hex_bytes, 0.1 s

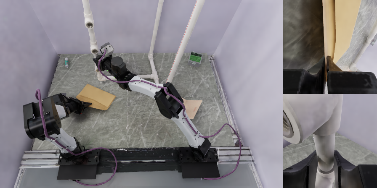R -231 702 657, -72 -9 69, 69 5 72, 25. L -298 918 484, 36 63 69, 27 -78 57, 2. Camera 944, 2 85 52, 100 -2 0

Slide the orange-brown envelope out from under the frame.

800800800800800800FFF8008028078077FC7F7FFF
